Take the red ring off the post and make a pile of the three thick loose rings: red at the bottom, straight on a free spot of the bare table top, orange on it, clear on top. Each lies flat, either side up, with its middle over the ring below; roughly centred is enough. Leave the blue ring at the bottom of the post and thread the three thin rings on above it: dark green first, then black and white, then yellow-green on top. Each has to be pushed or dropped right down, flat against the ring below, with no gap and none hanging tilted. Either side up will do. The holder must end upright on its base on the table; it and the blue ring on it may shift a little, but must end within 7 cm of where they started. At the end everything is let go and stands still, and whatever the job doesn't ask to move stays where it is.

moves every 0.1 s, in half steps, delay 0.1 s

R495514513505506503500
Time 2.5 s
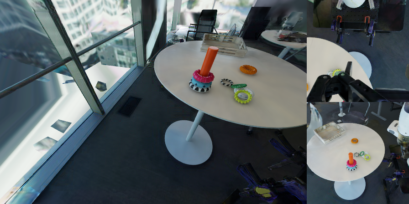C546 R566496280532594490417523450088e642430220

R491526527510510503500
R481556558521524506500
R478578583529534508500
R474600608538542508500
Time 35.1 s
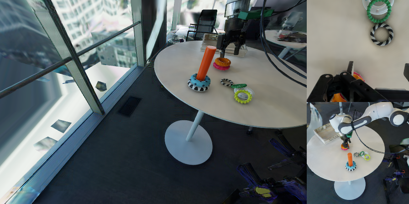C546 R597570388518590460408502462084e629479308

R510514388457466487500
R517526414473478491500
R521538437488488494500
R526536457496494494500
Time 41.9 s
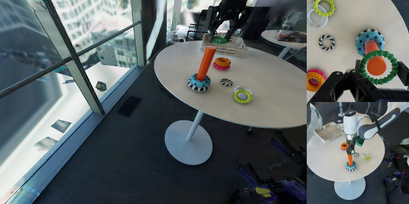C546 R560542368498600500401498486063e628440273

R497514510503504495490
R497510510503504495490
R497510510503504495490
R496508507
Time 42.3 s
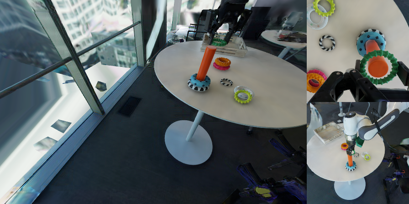C546 R560543368500600501401500487063e628441274

R495506506
R495502506
R495500506
R496498503
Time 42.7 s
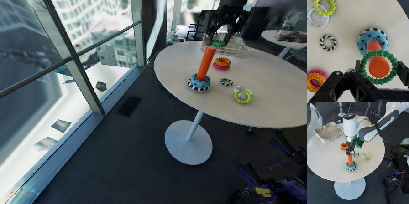C546 R559544369501600501401501488063e627441275

hold
hold
R504498497
R504498497
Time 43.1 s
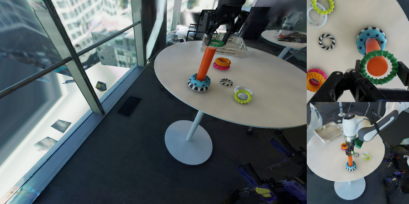C546 R559544369500600502401500488063e627442276

R505500498
R504500497
R504500497
R502500496
R502500496
hold
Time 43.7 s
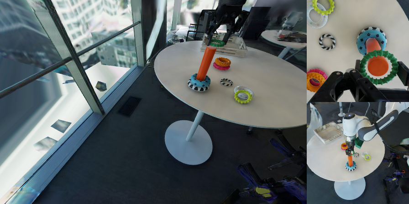C546 R559544369500600501401500488063e627442276

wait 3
R498506504
R495514509
R492520512
R490522515
R488518514
R489512512
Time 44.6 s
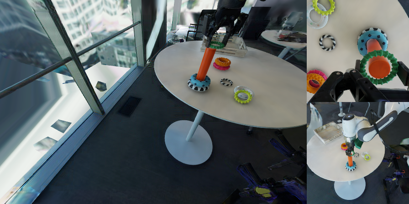C546 R559546370501600500401501488063e627443277

R488506510
R489502508
R489502508
R489502508
R492502507
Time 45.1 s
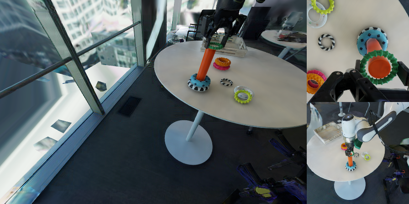C546 R559547370501600500401501488063e627443278

R495504506
R497502505
R500502504
hold
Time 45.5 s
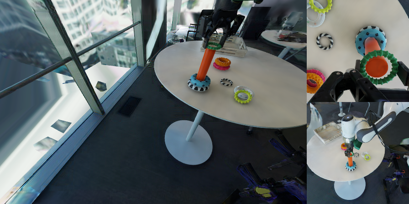C546 R558547371500600501401500488063e627444278

hold
hold
hold
hold
R502500501
R502502501
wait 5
R501502498
hold
hold
hold
hold
R501506498
R501512498
R502514496
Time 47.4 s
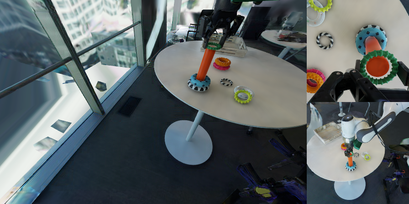C546 R558548371500600501401500488063e627444279

R502518496
R502518496
R502516496
R502516496
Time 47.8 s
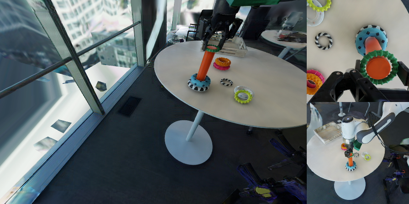C546 R558550371500600501401500488063e627444280

R502518496
R502516496
R502518496
R502518496
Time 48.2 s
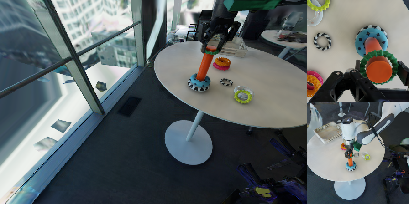C546 R558553371500600501401500487062e626445281

R502516496
R502516496
R502518496
R502514496
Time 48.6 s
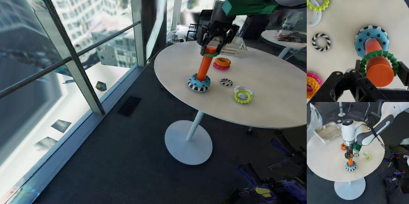C546 R558555371500600501401500487062e626446281

R502516496
R502518496
R504516497
R504516497
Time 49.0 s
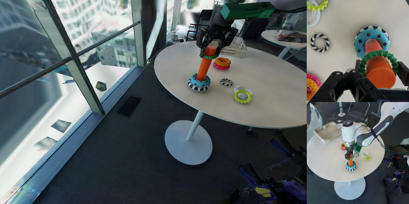C546 R558557371500600501401500487062e626446282

R504518497
R502514496
R502516496
R502518496
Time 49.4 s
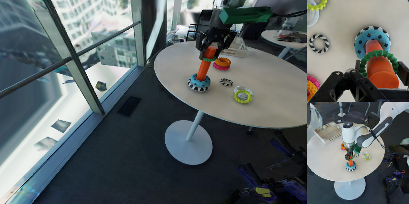C546 R558560371500600501401500487062e626447283

R502514496
R502510496500502500520
R502504496500502500520
R504500497502502501520
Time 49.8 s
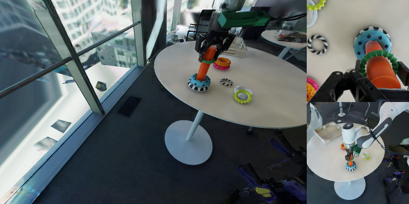C546 R558561371500600501401500487074e626448284

R504500497502502501513
R505500496
R505498496
R505496496
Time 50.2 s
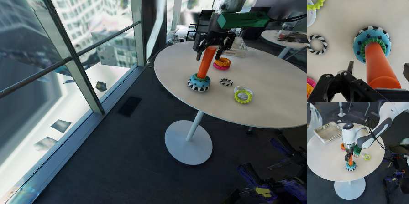C546 R557562371500600501401500488082e626448284

R504494497
R504494497
R504494497
R504496497
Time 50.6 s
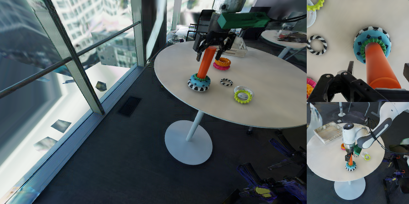C546 R558561371500600501401500488082e626447283

hold
hold
hold
hold
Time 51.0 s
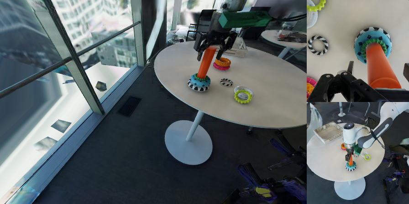C546 R558561371500600502401500488082e626446282

hold
R499482502
R499464502
R498428499
R497398496
R495376493
R494366490493500501500
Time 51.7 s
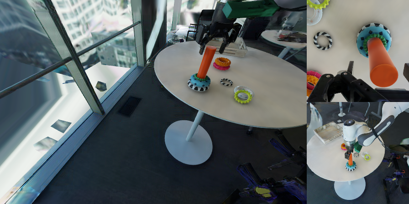C546 R559548372501600505400501490082e627443277

R533388497492506503500
R574414504492514503500
R613478513491520504500
R634530515489524503500
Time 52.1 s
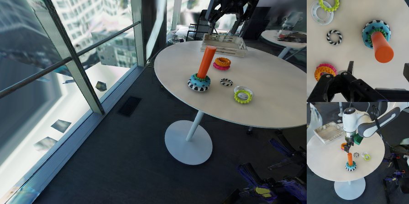C546 R570535375502600504400502501082e630440273

R628586509489524503500
R608620508493522505500
R583636504494520508500
R565644504494520508500
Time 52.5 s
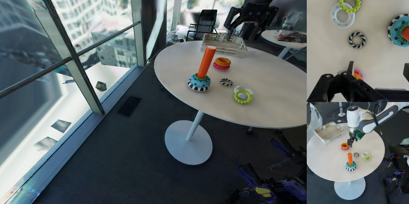C546 R589549377503600502401502512082e633440274

R546634506495520506500
R534624508496518507500
R518606509497512505500
R509592509498506504500
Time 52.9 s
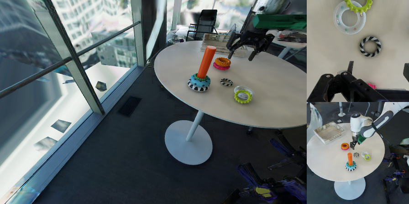C546 R597569377500600500402500522082e635443280

R500570509
R495554511
R491534509
R491520509
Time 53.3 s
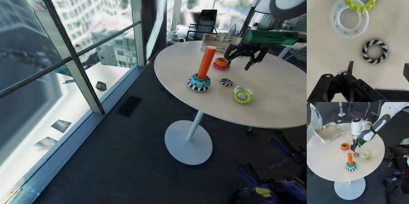C546 R598576377499600500403499523082e636446284

R491512509
R493508510
R493508510
R493508510
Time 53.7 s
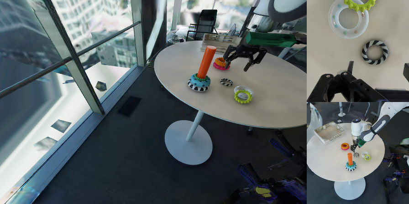C546 R598577377499600500403499523082e635446284

R493506510
R495504509
R499502506
hold
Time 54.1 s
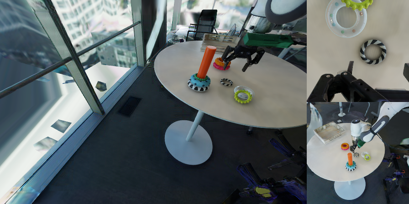C546 R597578378499600500403499522082e635447285

hold
hold
R500498496
R500498496
R500498496
R502498496
R502498496
R502498496
R502498496
R502498496
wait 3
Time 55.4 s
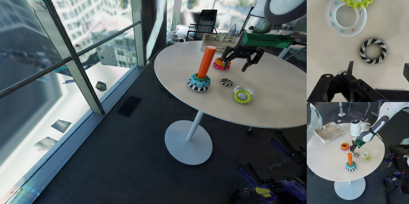C546 R597578378499600500403499522082e635448286

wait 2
R501514498
R501532498
R499556497
R498580499
R495588504
R495590506
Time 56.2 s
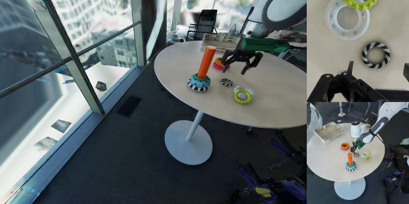C546 R598585377500600498402501522082e635450288

R494574508
R493558510
R491538513
R493522514
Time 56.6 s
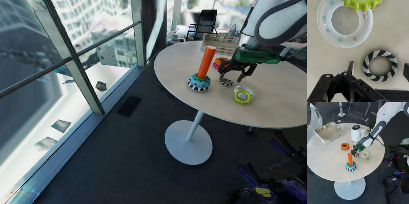C546 R598593376500600498402501522082e634454292

R492514516
R494512517
R493512514
R494512512
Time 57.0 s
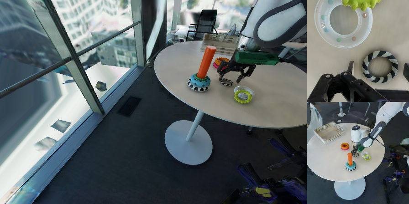C546 R598594377500600498402500522082e634454293

R495512511
R496510507
R497506505
hold
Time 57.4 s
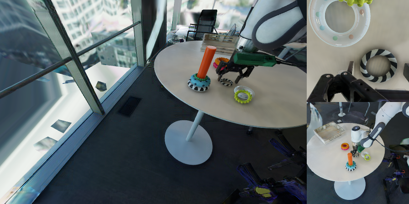C546 R597595378499600500403499522082e634455294

hold
hold
hold
hold
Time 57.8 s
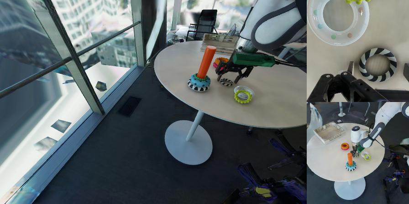C546 R597595378499600500403499522082e634456294

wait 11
R502498496500500500460
R502498496500500500460
R502498496500500500460
R502498496500500500460
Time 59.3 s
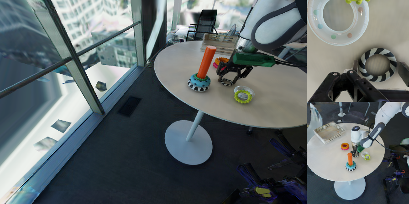C546 R597595378499600500403499522060e634456294

R502498496500500500460
R502500496500500500460
R501498498500500500460
hold
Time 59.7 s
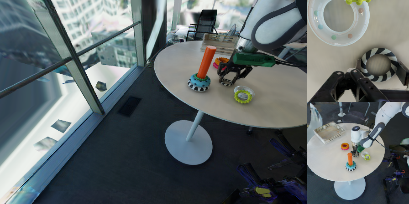C546 R597595378499600500403499522060e634455294

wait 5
R500482500
R500462500
R498420499500504500490
R496384495498508499490
R475350487497512501490
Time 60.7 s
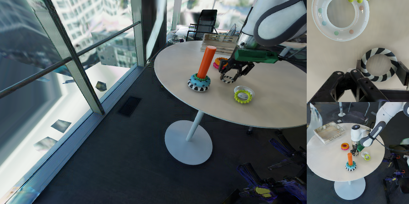C546 R597588380501600501403500523060e634451290

R455330482496516503490
R438324477495516504490
R429326477495518504490
R419332479495516504490
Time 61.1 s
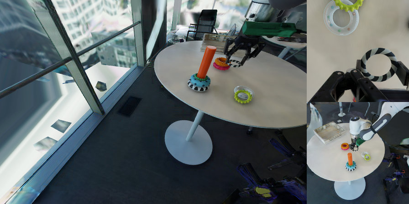C546 R592562378501600502405501530060e633443279

R411338481495516504490
R397354481495518506490
R383368483495520506490
R374414483492518507490
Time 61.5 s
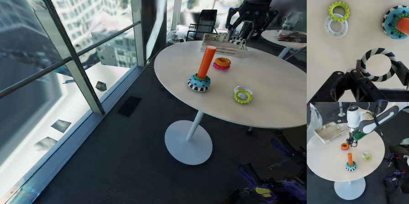C546 R579538375502600503408501539060e630438270

R369456484492518507490
R387504489492514507490
R403538497492510507490
R435564505491506504490
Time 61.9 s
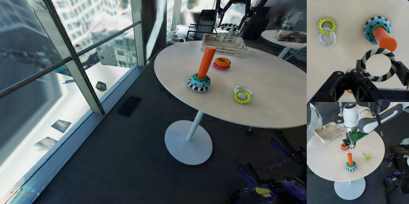C546 R564532371501600503411500546060e626439270

R455574513493504505490
R469566520495502504490
R476556521
R482536518
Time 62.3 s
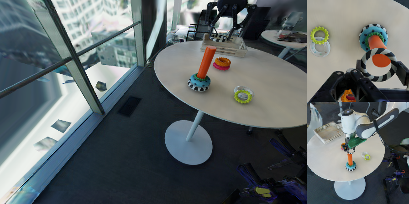C546 R560542370501600500412501548060e625441274

R483520516
R484510514
R484506514
R484506514
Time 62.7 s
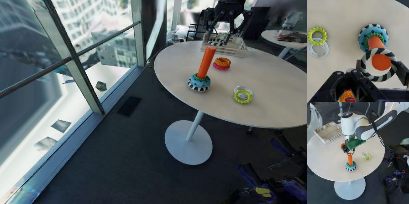C546 R560543371501600500412501548060e624442276

R484506514
R485508512
R488508510
R492506507
R497502505
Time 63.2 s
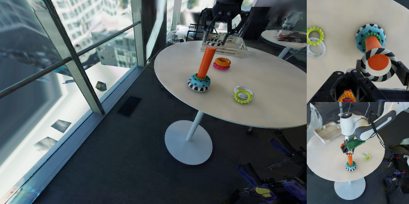C546 R558544372500600500412500547060e624443277

hold
hold
R502498496
R502498496
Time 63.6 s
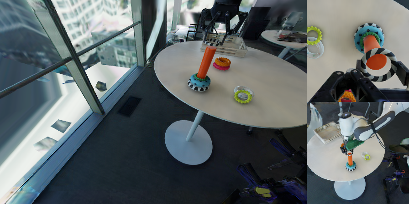C546 R558544372500600500412500547060e623444277

R502498496
R502498496
R503498495
R503498495
R502498496
R502498496
R502498496
R504498497
R504498497
R504498497
R504498497
R504506497
R501512498
R501516498
R500520500
R499518502
R498514504
R497512505
